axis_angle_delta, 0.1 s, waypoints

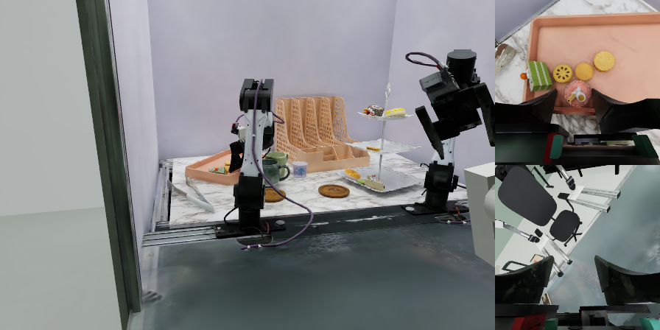R -282 -91 297, -76 56 -34, 65 61 -45, 88. L 451 265 43, 54 65 -53, 76 -65 -4, 74. Camera -875 492 478, 93 -19 -30, -20 -98 0

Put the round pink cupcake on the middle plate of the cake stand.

right position: 0.0 0.0 0.0; rotation: 0.11 -0.35 -0.93 0.7
left position: 0.6 -0.5 0.1; rotation: -0.74 -0.57 -0.36 2.0; gripper: 7.5
